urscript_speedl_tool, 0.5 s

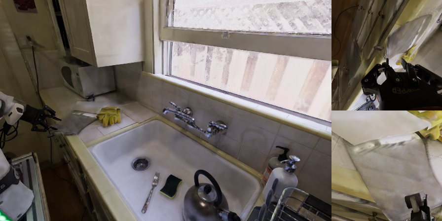R -577 481 729, 51 73 45, 9 -57 82, 43. Camera 559, 1 47 88, 100 -2 0

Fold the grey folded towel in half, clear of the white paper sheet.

speedl(in_tool([0.008, -0.019, 0.044, -0.10, -0.03, 0.04]), a=5)
rq_move(143)
